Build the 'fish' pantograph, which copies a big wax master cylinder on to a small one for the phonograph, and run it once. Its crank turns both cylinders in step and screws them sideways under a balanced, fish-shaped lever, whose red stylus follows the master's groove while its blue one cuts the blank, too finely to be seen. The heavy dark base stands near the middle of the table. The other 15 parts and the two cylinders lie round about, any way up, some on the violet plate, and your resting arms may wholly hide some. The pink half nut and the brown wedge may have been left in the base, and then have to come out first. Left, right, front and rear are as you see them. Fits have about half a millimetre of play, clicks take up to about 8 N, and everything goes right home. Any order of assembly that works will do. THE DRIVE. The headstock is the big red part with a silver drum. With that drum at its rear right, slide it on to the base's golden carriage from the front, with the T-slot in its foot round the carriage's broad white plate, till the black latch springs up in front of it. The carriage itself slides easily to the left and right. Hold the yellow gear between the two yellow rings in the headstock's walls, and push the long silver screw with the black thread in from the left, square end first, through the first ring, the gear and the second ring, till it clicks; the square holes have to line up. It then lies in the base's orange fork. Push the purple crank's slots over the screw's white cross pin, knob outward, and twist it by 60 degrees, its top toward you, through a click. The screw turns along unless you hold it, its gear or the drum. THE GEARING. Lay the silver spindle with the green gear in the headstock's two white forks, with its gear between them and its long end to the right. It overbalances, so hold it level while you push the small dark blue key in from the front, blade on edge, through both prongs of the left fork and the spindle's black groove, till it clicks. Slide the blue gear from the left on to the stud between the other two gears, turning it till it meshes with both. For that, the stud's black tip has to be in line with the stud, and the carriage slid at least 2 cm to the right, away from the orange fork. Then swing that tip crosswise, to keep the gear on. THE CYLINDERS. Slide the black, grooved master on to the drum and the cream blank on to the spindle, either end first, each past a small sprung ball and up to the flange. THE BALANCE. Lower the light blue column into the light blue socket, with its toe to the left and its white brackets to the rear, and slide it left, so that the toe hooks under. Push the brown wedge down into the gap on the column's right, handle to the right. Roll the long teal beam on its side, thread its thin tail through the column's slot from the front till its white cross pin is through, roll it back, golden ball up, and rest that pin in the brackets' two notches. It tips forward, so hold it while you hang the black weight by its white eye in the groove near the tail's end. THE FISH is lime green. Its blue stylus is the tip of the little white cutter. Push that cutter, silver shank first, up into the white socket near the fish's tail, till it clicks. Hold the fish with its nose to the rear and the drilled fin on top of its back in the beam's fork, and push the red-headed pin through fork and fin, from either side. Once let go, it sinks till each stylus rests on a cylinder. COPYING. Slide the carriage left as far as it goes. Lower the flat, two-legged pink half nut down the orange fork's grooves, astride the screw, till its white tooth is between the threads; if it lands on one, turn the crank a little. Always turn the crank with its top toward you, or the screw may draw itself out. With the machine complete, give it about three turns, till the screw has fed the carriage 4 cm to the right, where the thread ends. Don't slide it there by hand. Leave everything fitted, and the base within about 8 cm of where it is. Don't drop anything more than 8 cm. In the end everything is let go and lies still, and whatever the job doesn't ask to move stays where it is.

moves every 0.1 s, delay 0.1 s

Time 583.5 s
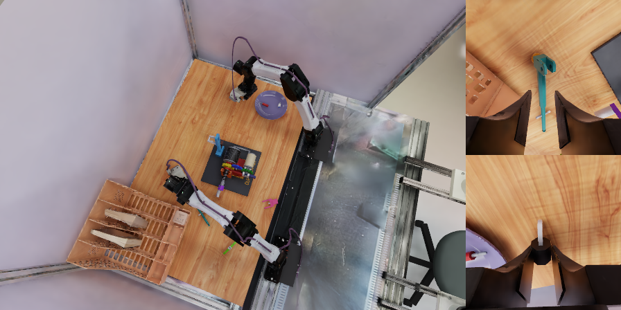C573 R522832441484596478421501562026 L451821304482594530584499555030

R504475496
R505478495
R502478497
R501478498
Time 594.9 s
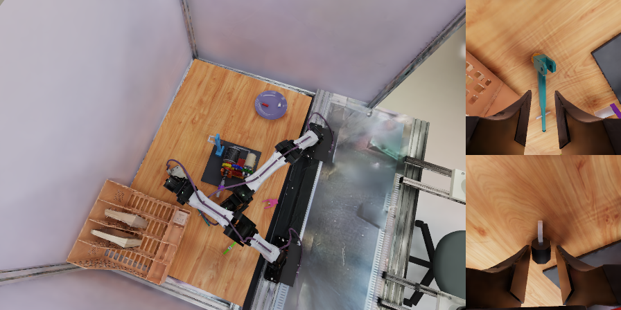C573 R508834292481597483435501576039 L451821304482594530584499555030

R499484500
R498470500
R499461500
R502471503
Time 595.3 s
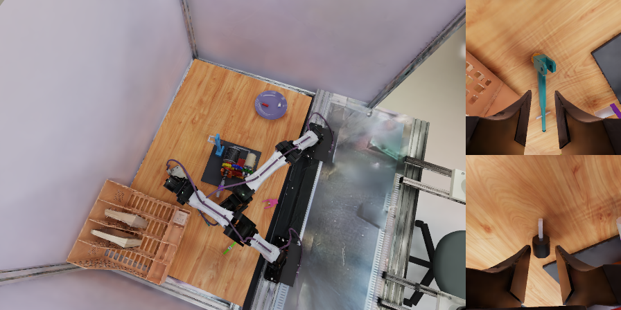C573 R507828291480596482435501576039 L451821304482594530584499555030

R505486506
R509501509503501496500
R507504507503501497500
R504504505
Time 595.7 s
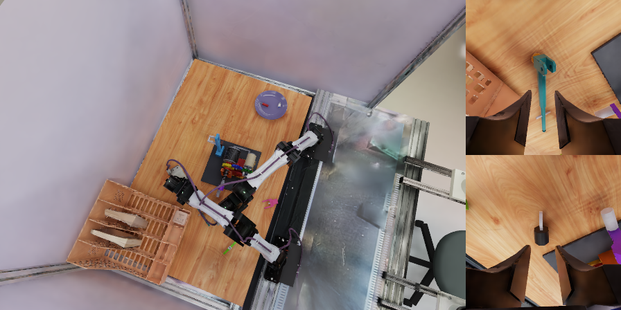C573 R507822291480596482435501576039 L451821304482594530584499555030

R503503504
R502502503
hold
R499497500
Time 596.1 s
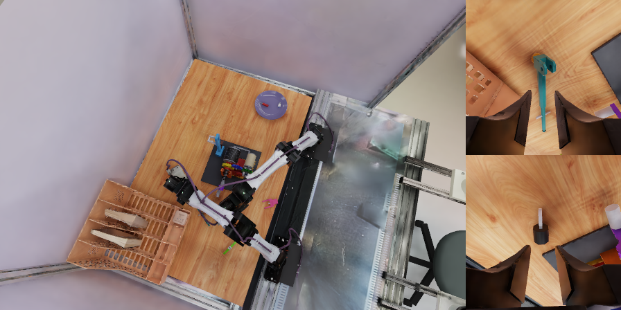C573 R508823292482597484435501576039 L451821304482594530584499555030

R499497499
R499496499
R498494498
R498494498
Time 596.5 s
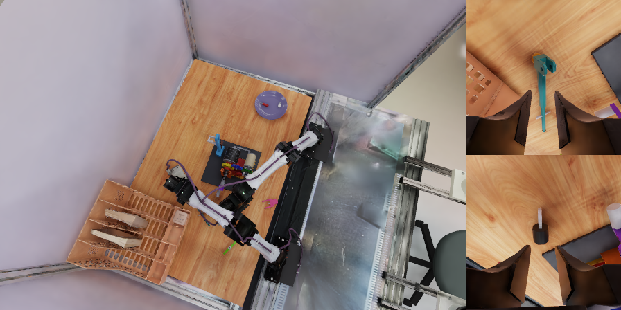C573 R508824293483597484435501576039 L451821304482594530584499555030

R498494498
R498494498
R502487506492505500506
R506480514487511499506
R506472517481515498500
R497462510475518500500
R491463501473518501500
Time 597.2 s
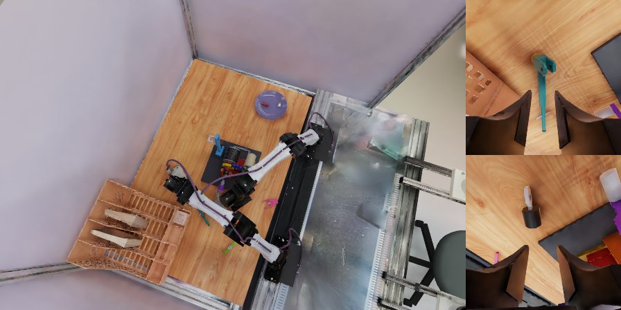C573 R511820300483597481444507582044 L451821304482594530584499555030

R493470498474517499500
R496475497474516497500
R497475497474516496500
R497470499473515496500
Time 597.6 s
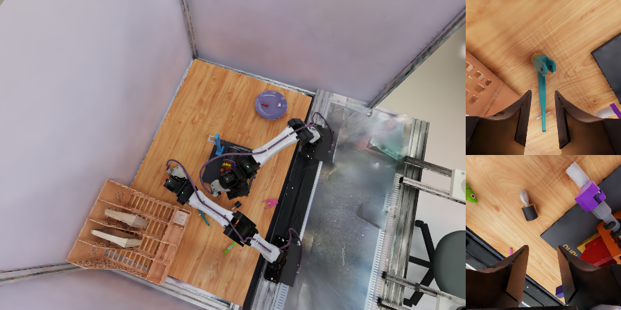C573 R509811305477591465461524589044 L451821304482594530584499555030

R496464500473515497500
R497462501472514497500
R500462503472513497500
R503462504471512496500
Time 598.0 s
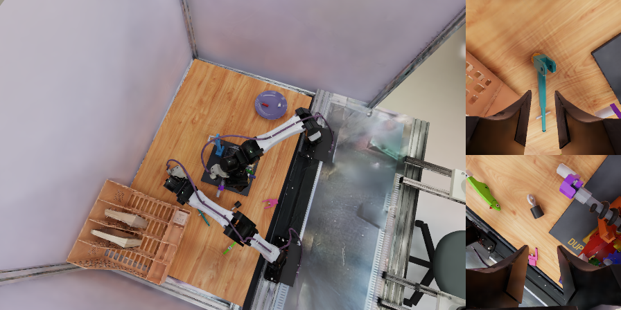C573 R508802309471582451479544587044 L451821304482594530584499555030

R504461505471511496500
R506459507470510497500
R508458508470509497500
R512458510470508497500
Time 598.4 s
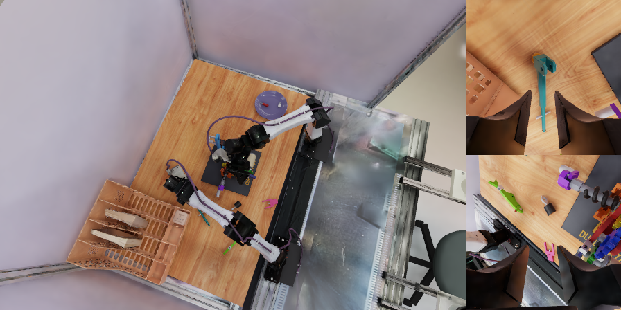C573 R510793315464570439494564577044 L451821304482594530584499555030

R514457510469507498500
R518460513469505498500
R522463515468503498500
R516472508476500499500
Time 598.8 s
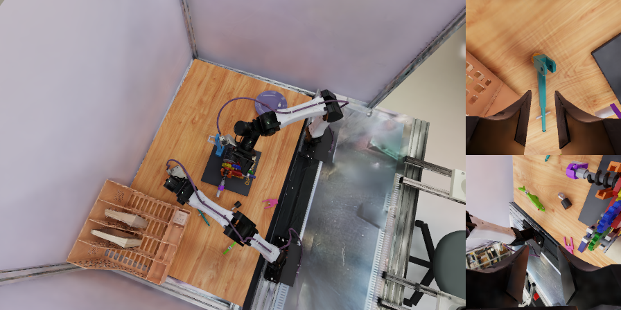C573 R515782323456554429506581558044 L451821304482594530584499555030

R514480511476498499500
R513486515475498499500
R511493513479497499500
R507496515481497500500
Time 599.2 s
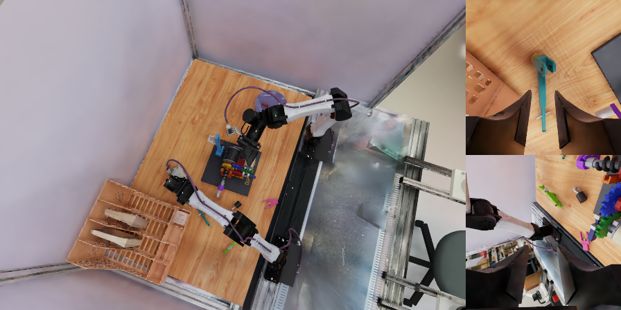C573 R519778330452540422512591539044 L451821304482594530584499555030

R504494510483494503500
R504500511484494503500
R503501510487495502500
R504500506489494503500
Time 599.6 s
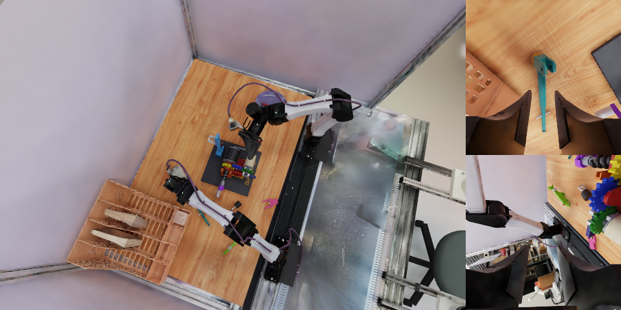C573 R520780336450529419515596525044 L451821304482594530584499555030

R505499503491493504500
R505503504493494503500
R505504504494494502500
R505505503494494502500
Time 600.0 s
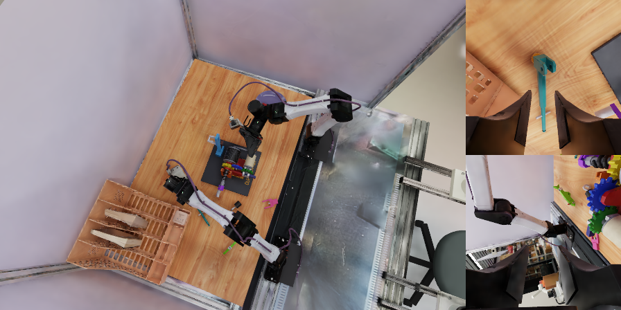C573 R520780338450523417513597519044 L451821304482594530584499555030

R505506503495494501500
R505508504495495501500
R503507502496495500500
R503507500496495500500
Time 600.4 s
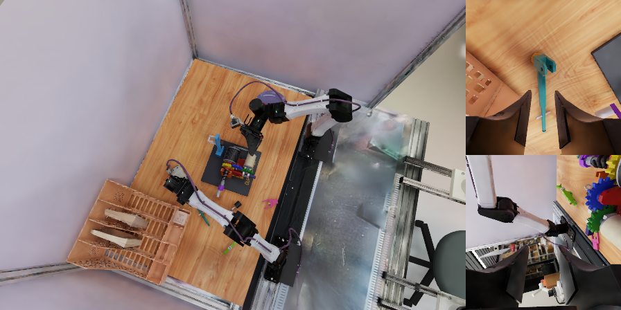C573 R521780340449519416512598515044 L451821304482594530584499555030

R502505498497494500500
R502506498498494500500
R502507498498495499500
R502506498498495499500
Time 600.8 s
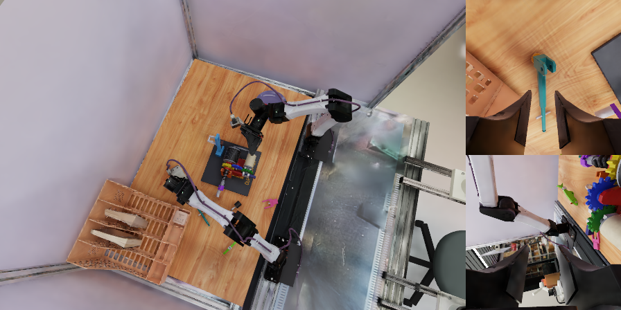C573 R521780341450518415511598514044 L451821304482594530584499555030

R501505498498496499500
R502503499499497500500
hold
hold
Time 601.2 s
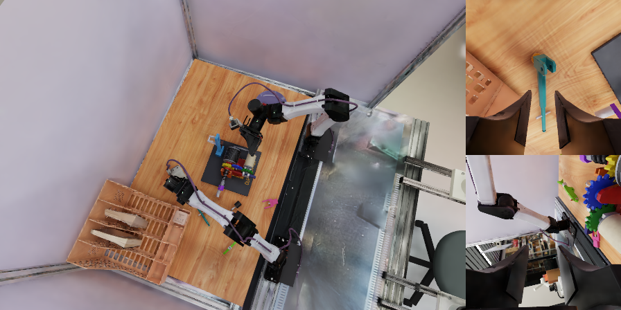C573 R521782340453517413512598513044 L451822304482594530584499555030

hold
hold
hold
L501509500
L501516500
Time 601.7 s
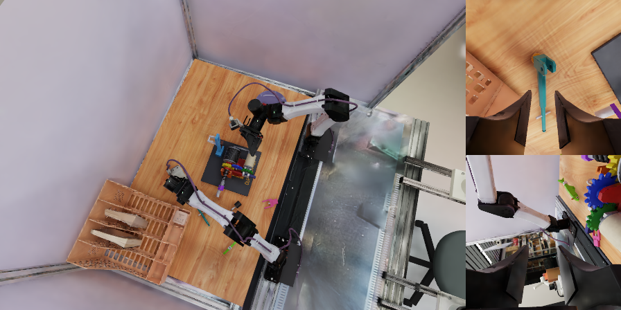C573 R522782340454516413511599513044 L451822304482594530584499555030

L501521500499500501500
L499518501
L495513503
L494510502501499503500
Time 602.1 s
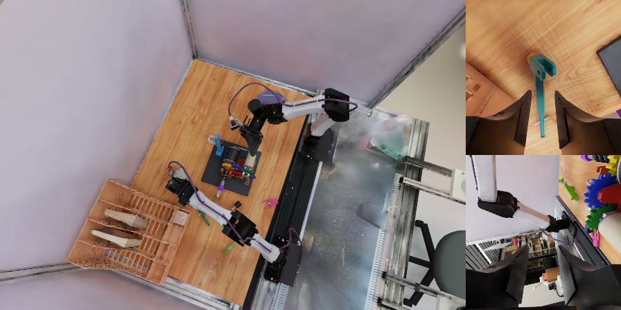C573 R522782340454516413511599513044 L453828303484594528584498555030

L494507502
L496509502
L497510502
L498511501
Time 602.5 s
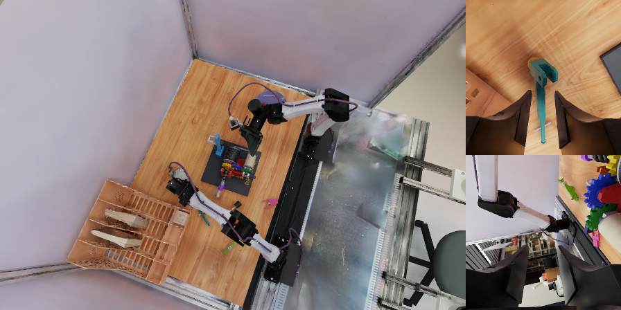C573 R522782340454516413511599513044 L452830303482594530584499555030

L498512500
L498510500
L498507501
L498506501
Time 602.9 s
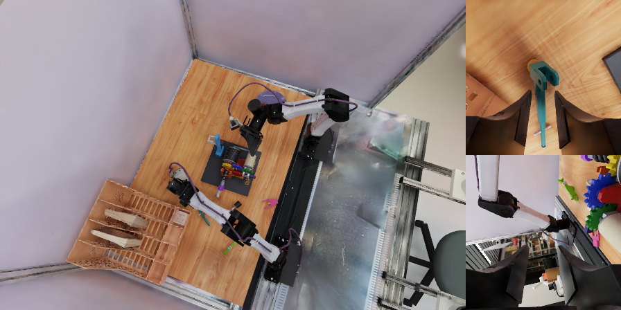C573 R522782340454516413511599513044 L452831304481594530584499555030

L499506500
L499506500
L499506500
L499506499
L500506499
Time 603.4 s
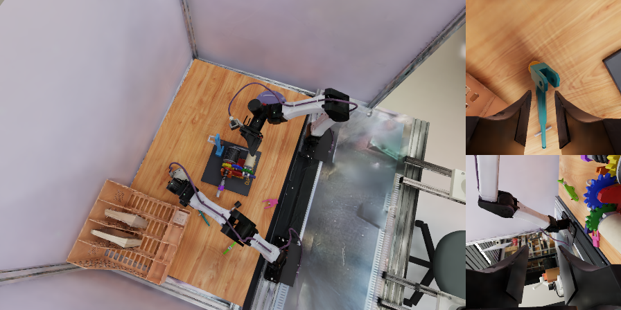C573 R522782340454517413511599513044 L451831304481593530584500555030

L500506499
L501505499
L501503499
hold
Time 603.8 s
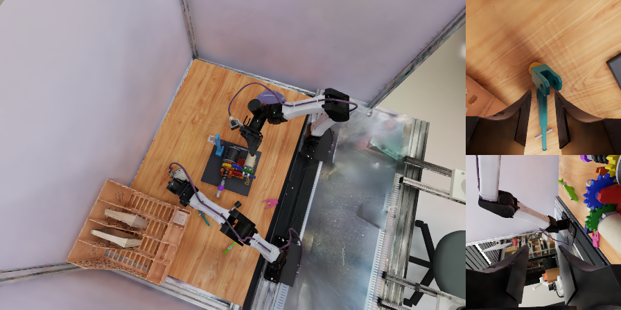C573 R522782340453517413511599513044 L451833303481594529583500555030

hold
hold
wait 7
L500498500500500500471
L500498500500500500471
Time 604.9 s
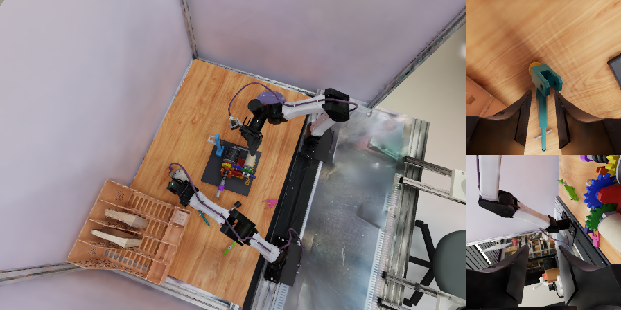C573 R522782340453517413511599513044 L451833303481594529583500556025

L500498500500500500481
L500499500500500500486
L500499500500500500486
L500499500500500500486
L500492500
L500485500
L500472500
L500459500
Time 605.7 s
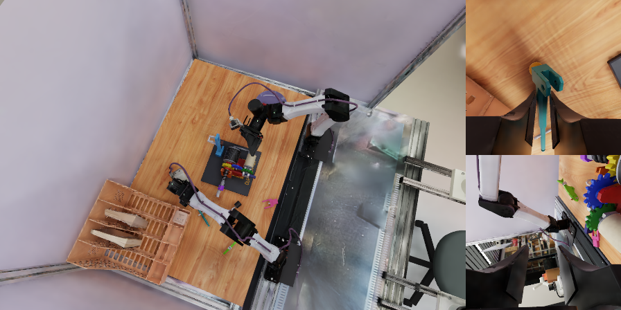C573 R522782340453517413511599513044 L452833303481594529583499556015

L498461502
L498469502
L501480500
L501484499
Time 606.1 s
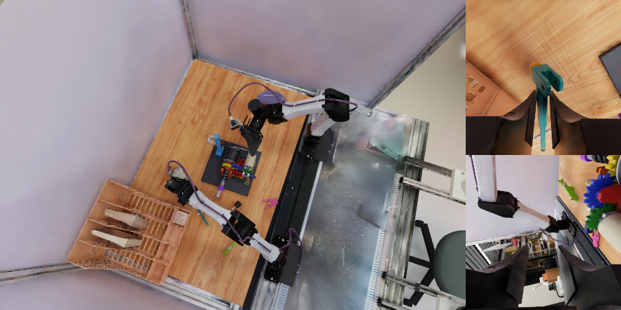C573 R522782340453517413511599513044 L452827303482594528583499556015

L498483501
L497483502502500503490
L496483502502500503490
L496485502502500503490
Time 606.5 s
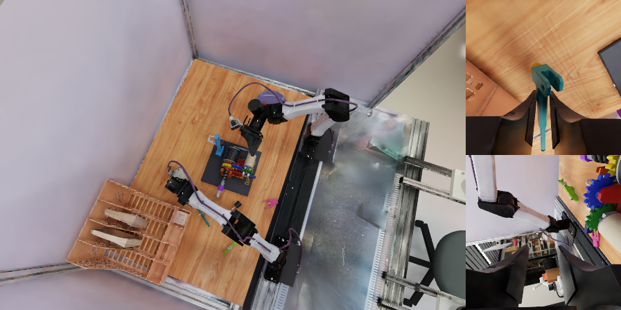C573 R522782340453517413511599513044 L452827303483595527583499556015

L497487502502500503490
L498490502
L499495501
hold
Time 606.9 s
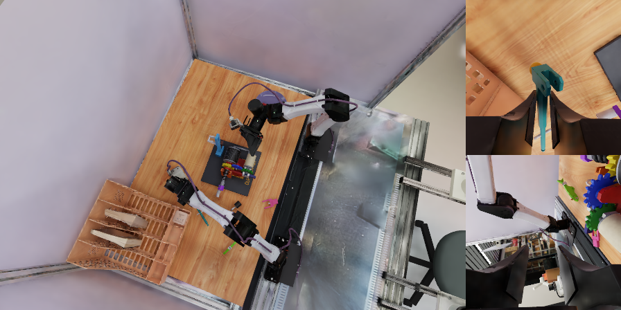C573 R522782340453517413511599513044 L451822303481594529583500556015

L500504500
L500504500
L500504500
L500504500
L500504500
L500504500
L500504500
L500504500
L500504500
R499501494 L500504500
R498502489 L500503500
R497502486 L500504500
R497501486 L501504500
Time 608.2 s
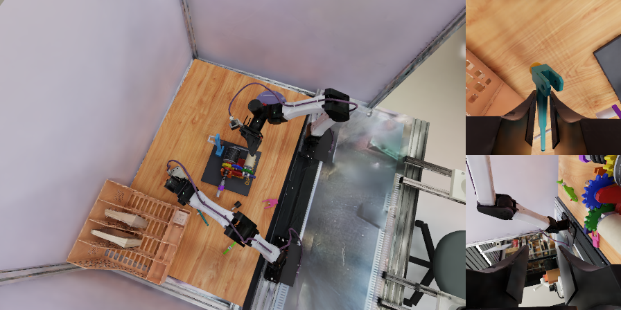C573 R521782340453517414512598513044 L451822303480593529583500556015

R497500485 L501504500
R497500487 L501504499
R497501486 L501504499
R497501486 L502504499
